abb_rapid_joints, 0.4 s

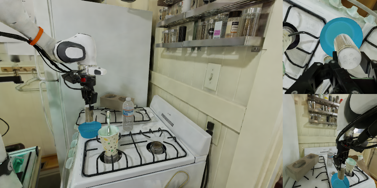R joints 2 -23 28 -151 13 129 2, 345 192 186, -2 -2 -100, -27 96 -2, 42. Camera 254 -528 482, 46 84 -30, 88 -46 5
MoveAbsJ [1.8,-23.0,27.8,-151.1,13.3,128.7,2.5], vmax, fine, tool0;
g_MoveTo 42.3;

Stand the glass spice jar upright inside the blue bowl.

MoveAbsJ [1.9,-23.0,28.4,-153.7,15.1,132.7,5.2], vmax, fine, tool0;
g_MoveTo 1.5;
